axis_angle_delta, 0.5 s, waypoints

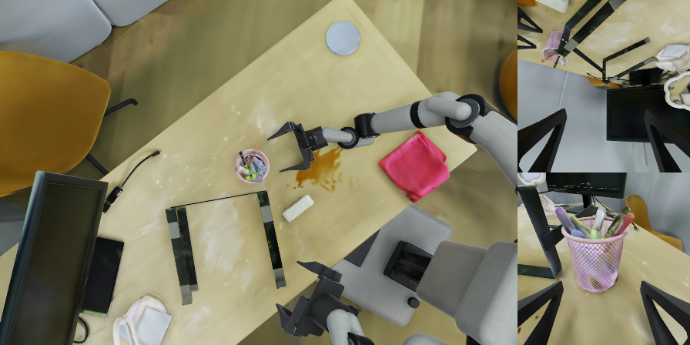R 518 -71 56, 64 75 -18, 76 -65 1, 89. L 364 179 352, 60 2 -80, -4 100 -1, 89. Camera 502 70 1200, 3 -6 -100, -88 -48 0

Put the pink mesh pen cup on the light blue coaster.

right position: 3.6 5.5 -0.8; rotation: 0.38 0.78 0.49 0.7; gripper: 9.0
